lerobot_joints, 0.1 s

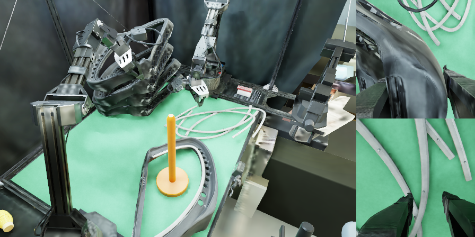R joints 8 -15 44 1 58 53, -50 -230 83, -2 2 -100, 72 -70 -3, 27. L joints 26 28 -44 -31 90 63, 128 -57 276, -36 -42 -83, -73 68 -3, 47. Camera -335 523 723, 34 -65 -68, -89 -47 1
{"right_j1.pos": 8.4, "right_j2.pos": -14.8, "right_j3.pos": 43.9, "right_j4.pos": 1.3, "right_j5.pos": 57.9, "right_j6.pos": 52.8, "right_grip.pos": 35, "left_j1.pos": 25.7, "left_j2.pos": 28.3, "left_j3.pos": -44.0, "left_j4.pos": -30.8, "left_j5.pos": 89.6, "left_j6.pos": 63.5, "left_grip.pos": 62}

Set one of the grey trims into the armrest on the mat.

{"right_j1.pos": 8.9, "right_j2.pos": -13.9, "right_j3.pos": 44.7, "right_j4.pos": 0.8, "right_j5.pos": 57.7, "right_j6.pos": 53.0, "right_grip.pos": 35, "left_j1.pos": 25.7, "left_j2.pos": 28.3, "left_j3.pos": -44.0, "left_j4.pos": -30.8, "left_j5.pos": 89.6, "left_j6.pos": 63.5, "left_grip.pos": 3}
